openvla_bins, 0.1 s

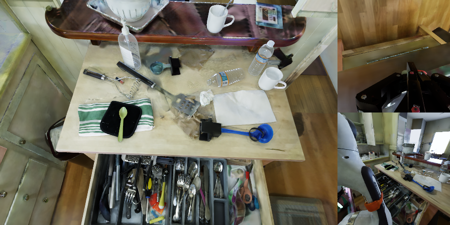R 228 573 773, -34 3 94, -92 -19 -33, 0. Camera 802, 1 -46 -89

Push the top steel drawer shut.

129 110 137 129 127 128 0
